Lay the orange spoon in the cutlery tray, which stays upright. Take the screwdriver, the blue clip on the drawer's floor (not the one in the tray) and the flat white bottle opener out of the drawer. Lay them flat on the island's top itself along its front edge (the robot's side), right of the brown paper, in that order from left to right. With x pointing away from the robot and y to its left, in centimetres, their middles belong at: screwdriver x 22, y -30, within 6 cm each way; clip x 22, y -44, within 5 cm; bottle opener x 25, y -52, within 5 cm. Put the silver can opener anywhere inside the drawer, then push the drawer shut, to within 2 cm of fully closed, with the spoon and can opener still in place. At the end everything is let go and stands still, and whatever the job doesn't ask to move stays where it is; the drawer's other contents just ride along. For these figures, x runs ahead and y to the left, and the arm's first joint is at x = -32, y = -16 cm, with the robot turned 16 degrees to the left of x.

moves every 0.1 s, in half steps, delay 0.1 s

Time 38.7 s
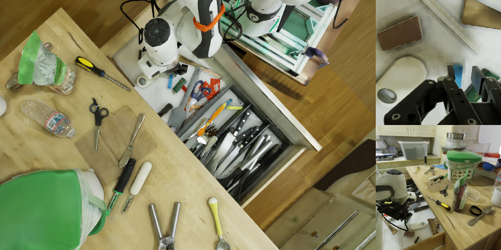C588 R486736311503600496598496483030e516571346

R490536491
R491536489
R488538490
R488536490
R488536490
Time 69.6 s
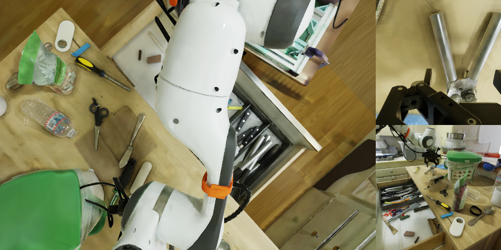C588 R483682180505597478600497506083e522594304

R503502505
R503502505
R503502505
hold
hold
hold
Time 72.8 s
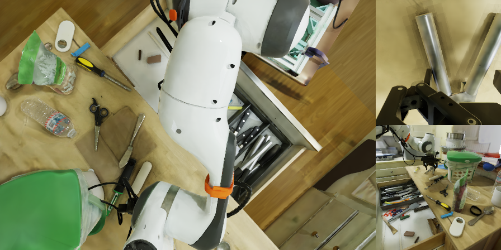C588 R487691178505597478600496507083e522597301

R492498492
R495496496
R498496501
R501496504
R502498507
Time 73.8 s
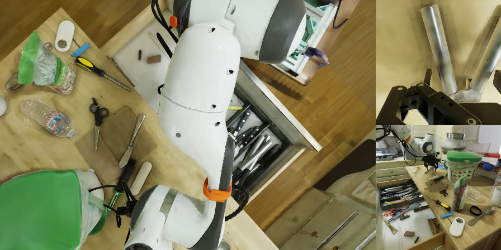C588 R485692176505597478600497506083e522600300

R501498502
R501498502
R501498502
R501498502
R501498502
R501498502
R501498502
R501498502
R501498502
R501498502500502500460
R501500502500502500460
R501500502500502500460
R501500502500502500460
R501502502500502500460
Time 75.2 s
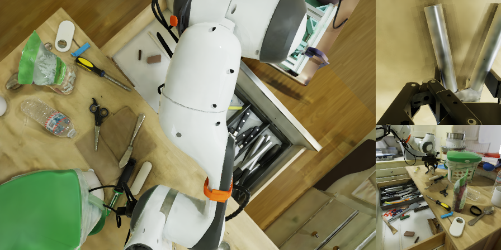C588 R485691176504597478600497506057e522599300

R501502502500500500460
R499502502500500500460
R500502500500500500461
R500502500500500500461
R498502499500500500461
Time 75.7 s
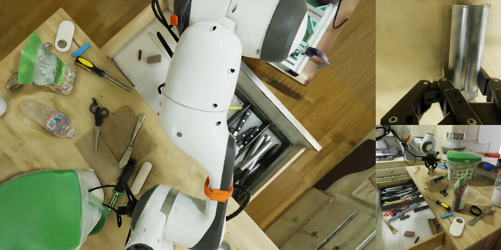C588 R486691176504597478600497506040e522599300

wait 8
R499486504
R498472508
R499444520498502499490
R500418531494504498490
R507404552494506498490
R516402569495510496490
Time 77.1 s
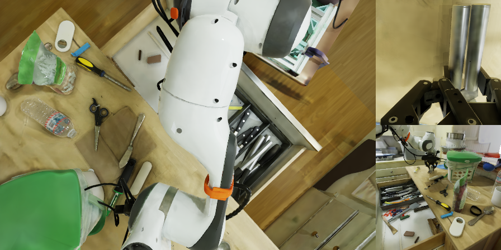C588 R484687178504597478600497505040e523595302

R527418584495510496490
R535434593497512497490
R539452598499512498490
R543462599498512499490
R543468599500512500490
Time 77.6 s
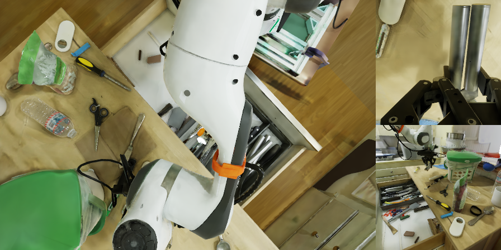C588 R486677193503597478600497498040e527580314

R543472599500512500490
R544474597500512500490
R542474595499512502490
R542476595499512502490
R543478593499512502490
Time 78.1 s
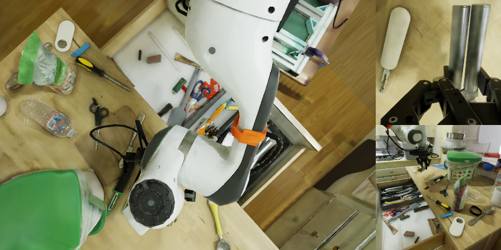C588 R491676211501598482599497490040e535569325

R542478590499512502490
R540480590499510504490
R538480587499510504490
R538480587499510504490
R539480585497510503490
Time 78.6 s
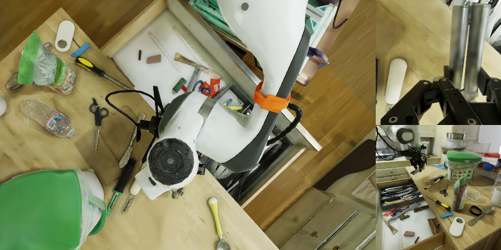C588 R497677230500599485598497483040e545562335

R537480585496510505490
R535482584496510505490
R532484586498508506490
R529486585498508506490
R525486584496508507490
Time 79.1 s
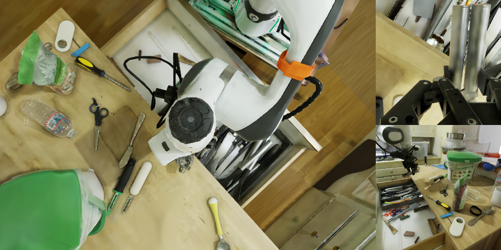C588 R503678248499599488597498475040e556557345

R521490582496508507490
R519492582496508507490
R515498581496506505490
R512502578496506505490
R505508574495506505490
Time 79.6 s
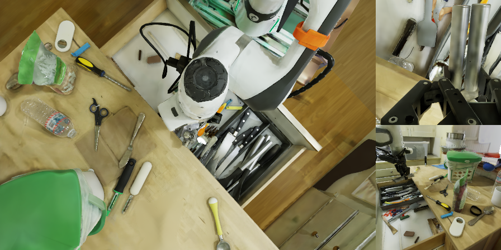C588 R507681266498600491594499466040e567556354

R497514570495506505490
R488520565495506503490
R479526561495508503490
R469534552495508503490
R458540547497508503490
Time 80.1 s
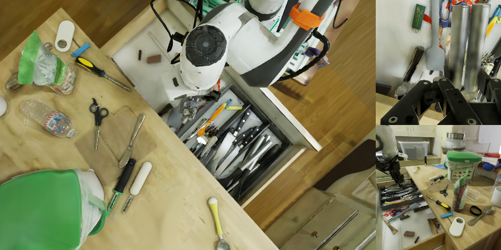C588 R507688282498600492591499458040e571556360

R450546538498508501490
R442552530498508499490
R436558522498506499490
R431564516498506499490
R426568511500506500490
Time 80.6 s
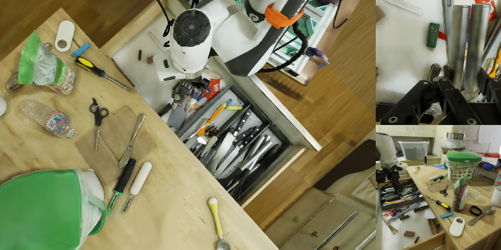C588 R500698294498600492586498448040e565556356

R425570508500506500490
R420570503500506500490
R416572498498506499490
R413574493496508499490
R411576490496508501490
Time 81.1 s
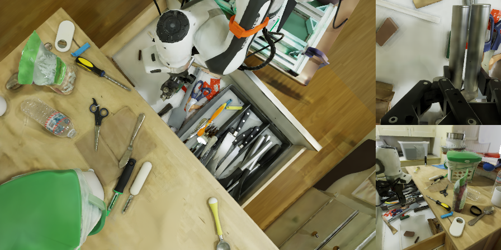C588 R491711301498600493581498441040e549558348

R412580488495506503490
R412582488493506504490
R417582485490504508490
R422576483489504509490
R434562476487502509490
